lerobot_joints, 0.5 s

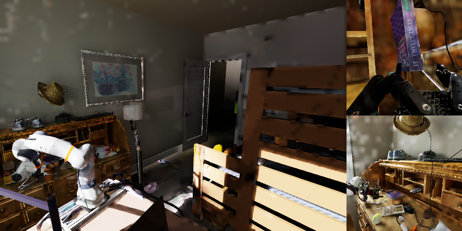R joints 46 62 -37 -93 -87 142 61, 766 43 73, 73 -64 -24, -18 16 -97, 59. Camera -1104 565 919, 52 -83 -23, -85 -53 0
{"j1.pos": 45.6, "j2.pos": 62.4, "j3.pos": -37.1, "j4.pos": -92.5, "j5.pos": -86.8, "j6.pos": 141.9, "j7.pos": 61.2, "grip.pos": 71}

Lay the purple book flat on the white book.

{"j1.pos": 37.2, "j2.pos": 68.2, "j3.pos": -36.5, "j4.pos": -81.1, "j5.pos": -85.6, "j6.pos": 144.9, "j7.pos": 56.7, "grip.pos": 70}
